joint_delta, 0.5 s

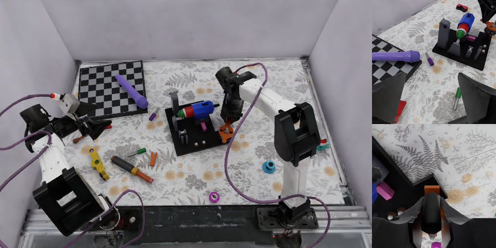R joints 26 115 93 -56 8 41, 365 -131 87, 25 -5 -97, -27 -96 -2, 20. L joints 36 72 50 -27 83 48, 300 323 236, 65 -75 -9, -75 -66 1, 80. Camera -181 24 963, 51 2 -86, 0 -100 -2

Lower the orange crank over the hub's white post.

R500523490522500500487 L500500500500500500499
